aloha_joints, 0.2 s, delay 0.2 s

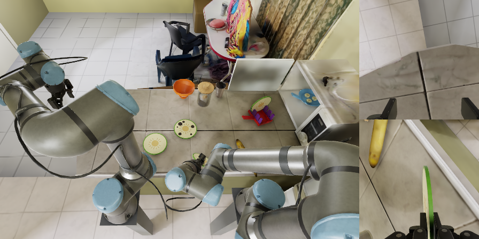R joints 150 -96 144 -131 -130 193, 175 -73 96, 49 -41 -77, -58 50 -64, 10. L joints -42 -92 -102 -78 90 -33, 430 581 242, 0 0 -100, 99 -17 0, 79. Camera -191 47 997, 57 -2 -82, -1 -100 1
[-0.738, -1.613, -1.773, -1.353, 1.571, -0.570, 0.91, 2.621, -1.673, 2.513, -2.282, -2.270, 3.368, 0.11]

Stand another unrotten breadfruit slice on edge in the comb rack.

[-0.738, -1.613, -1.773, -1.353, 1.571, -0.570, 0.91, 2.468, -1.721, 2.445, -2.186, -2.135, 3.382, 0.11]
